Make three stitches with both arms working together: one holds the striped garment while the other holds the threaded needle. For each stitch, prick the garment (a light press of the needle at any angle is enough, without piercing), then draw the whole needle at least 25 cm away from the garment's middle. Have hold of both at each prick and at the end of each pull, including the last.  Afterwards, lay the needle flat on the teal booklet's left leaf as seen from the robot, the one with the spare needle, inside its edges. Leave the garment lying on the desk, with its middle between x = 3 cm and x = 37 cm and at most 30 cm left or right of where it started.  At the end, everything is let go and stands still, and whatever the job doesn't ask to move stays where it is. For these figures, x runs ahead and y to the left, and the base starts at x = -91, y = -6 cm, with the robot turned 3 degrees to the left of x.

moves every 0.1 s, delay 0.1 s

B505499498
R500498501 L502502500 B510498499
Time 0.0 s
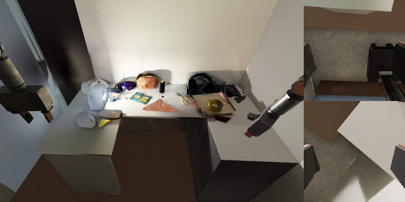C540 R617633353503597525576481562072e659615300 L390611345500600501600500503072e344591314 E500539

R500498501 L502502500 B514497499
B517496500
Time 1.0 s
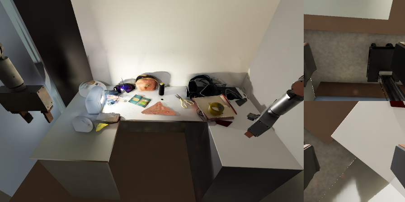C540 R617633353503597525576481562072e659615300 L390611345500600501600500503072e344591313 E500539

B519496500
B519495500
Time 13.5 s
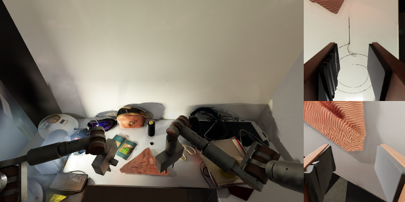C540 R523693338500600499580500559040e589631300 L447694338500600500473500404026e378629305 E500539

R502508503500499500500 L502510502e510513488
R504512504 L503514503e513516484
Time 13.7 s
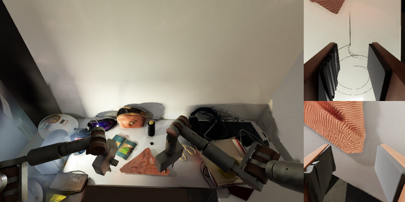C540 R523694339500600499580500560040e589631300 L447695339500600500472500404026e379631303 E500539

R504513504500499500500 L504516502
R503513503 L502515502
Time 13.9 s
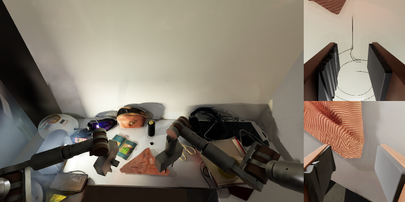C540 R523697340500600500579501561040e589631300 L448699340500600500473500404026e381633301 E500539

R501510501 L501511501500501500500
R500506500 L500506500e507509490
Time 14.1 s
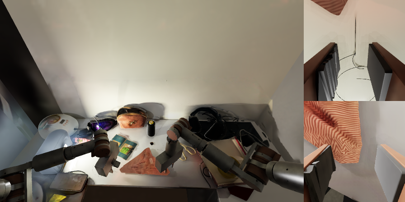C540 R524699340500600500579500561040e590632299 L448702340500600500472500404026e382634300 E500539

R500503500 L500503500e506508491
L502501499
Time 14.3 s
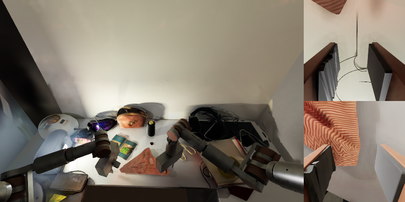C540 R524700341500600500579500561040e590632299 L448703340500600500472500404026e383635299 E500539

hold
hold
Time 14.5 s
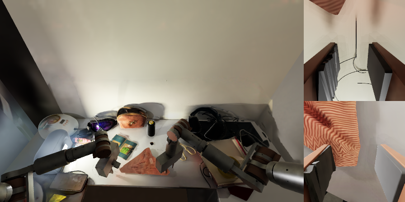C540 R524700341500600500579500561040e590632299 L448703340500600500472500404026e383636298 E500539

R500500500 L500501500
R500501500 L500502500
R500502500 L500502500
R500503499 L500502500e504505494
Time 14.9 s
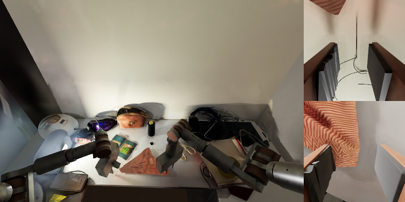C540 R524701341500600500579500561040e590632299 L448703340500600500472500404026e383636298 E500539

R500502500 L500502499e505506493
R500502500 L501502499
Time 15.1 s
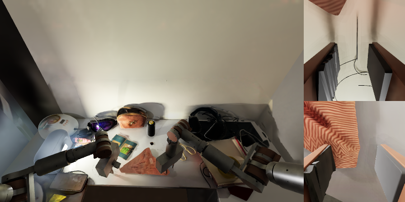C540 R524701341500600500579500561040e590632299 L448704340500600500472500404026e384637297 E500539

R500502500 L500502500
R500500500 L500500500
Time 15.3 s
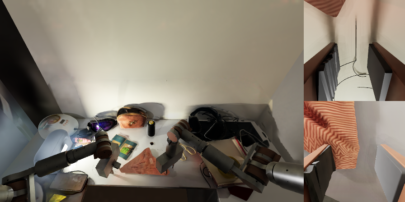C540 R525702341500600500580500561040e590632299 L448704340500600500472500404026e384637297 E500539

R500500500 L500500500
L500500500
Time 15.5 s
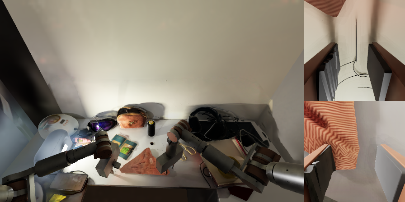C540 R525702341500600500580500561040e590632299 L448704340500600500472500404026e384637297 E500539

L500498499
L500498499
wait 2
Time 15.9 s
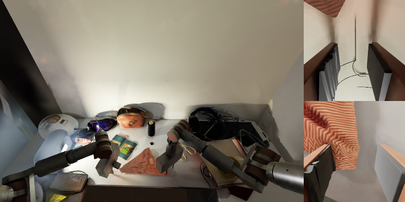C540 R525702341500600500580500561040e590632299 L448704340500600500472500404026e384637297 E500539

hold
R500501500 L500500500500500500474
L499500500500500500474
